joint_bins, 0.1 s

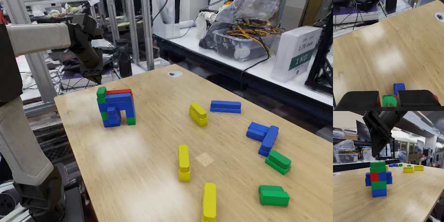R joints 54 92 82 -36 -10 -11, 227 348 183, 26 65 -71, 93 -35 1, 3. Camera 161 -406 514, 34 76 -55, 90 -43 -5

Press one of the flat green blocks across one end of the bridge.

128 127 126 127 127 127 0
